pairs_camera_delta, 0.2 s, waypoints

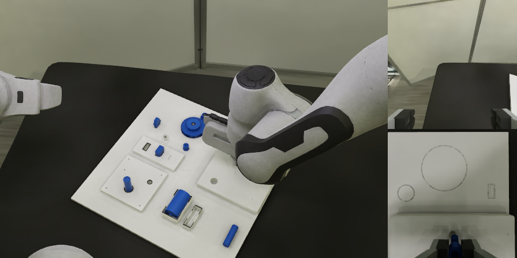R 113 79 1085, 1 61 79, 87 38 -31, 12. L -359 -79 1005, 7 -12 99, 100 7 -6, 76. Camera 955, 0 -61 -79

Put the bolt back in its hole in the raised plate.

R: position x=-1 y=-3 z=+2 rotation rx=+0.6 ry=-0.1 rz=+0.2 grip=-12 | L: position x=+0 y=+0 z=+0 grip=+2
